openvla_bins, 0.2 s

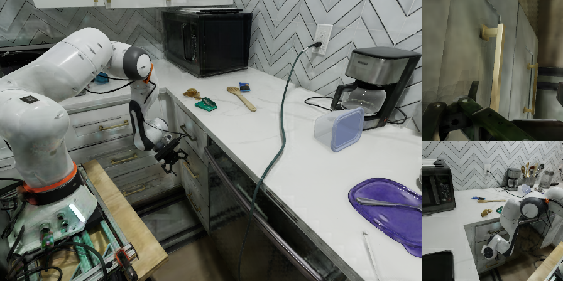R -154 165 1167, 61 74 29, -73 66 -16, 87. Camera 404, -1 -83 -56

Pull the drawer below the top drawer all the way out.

128 128 128 128 128 128 254
